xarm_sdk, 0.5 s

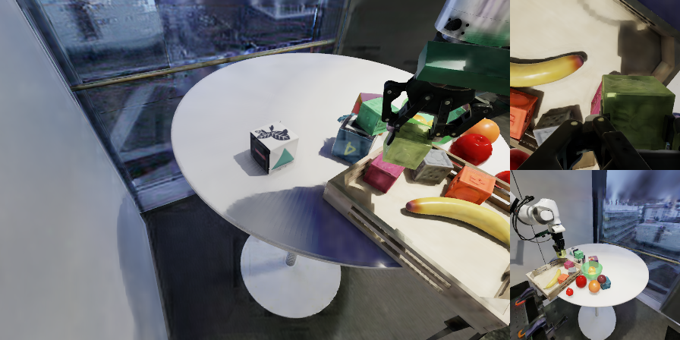R 460 169 143, 2 -1 -100, 74 68 1, 46. Camera 281 542 406, 62 -30 -72, -43 -90 2
arm.set_servo_cartesian([460.4, 169.4, 143.3, 179.4, 1.0, 132.5])
arm.set_gripper_position(440)

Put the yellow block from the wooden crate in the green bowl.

arm.set_servo_cartesian([498.3, 14.3, 177.1, 180.1, -0.1, 140.9])
arm.set_gripper_position(55)
